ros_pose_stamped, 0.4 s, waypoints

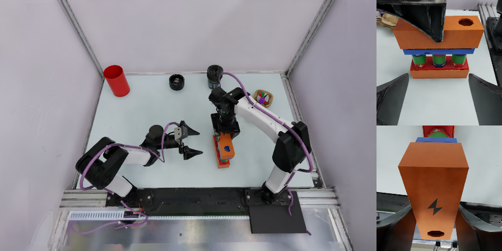R 230 -115 155, 4 3 -100, 12 -99 -2, 52. L 210 -1 153, 12 -99 -4, -99 -12 -1, 87. Camera -183 30 969, 51 1 -86, 0 -100 -2
right_pose: {position: {x: 0.2298, y: -0.1154, z: 0.1550}, orientation: {x: -0.998, y: -0.060, z: -0.022, w: 0.012}}
right_gripper: {position: 0.0524}
left_pose: {position: {x: 0.2096, y: -0.0008, z: 0.1525}, orientation: {x: 0.537, y: -0.482, z: 0.522, w: 0.455}}
left_gripper: {position: 0.0869}

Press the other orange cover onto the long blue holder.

right_pose: {position: {x: 0.2301, y: -0.1154, z: 0.1358}, orientation: {x: -0.998, y: -0.058, z: -0.013, w: 0.005}}
right_gripper: {position: 0.0405}
left_pose: {position: {x: 0.2103, y: -0.0009, z: 0.1526}, orientation: {x: 0.537, y: -0.482, z: 0.522, w: 0.455}}
left_gripper: {position: 0.0878}
